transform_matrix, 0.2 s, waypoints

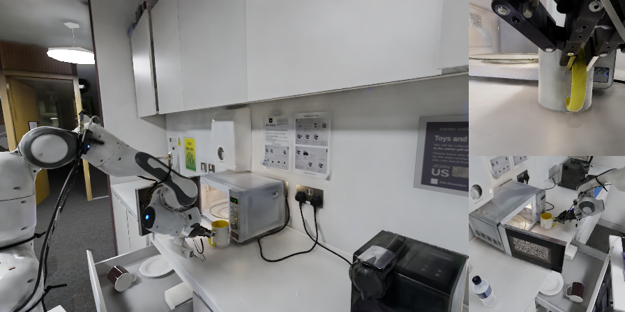R 608 -133 75, 85 -4 -53, -4 -100 0, 15. Camera -89 -780 556, 80 58 -15, 59 -81 -2
matrix: 0.531 -0.044 0.846 0.608 -0.021 -0.999 -0.038 -0.133 0.847 0.002 -0.531 0.075; gripper: 0.015

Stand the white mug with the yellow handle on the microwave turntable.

matrix: 0.523 -0.036 0.851 0.609 -0.020 -0.999 -0.030 -0.130 0.852 -0.002 -0.524 0.075; gripper: 0.000
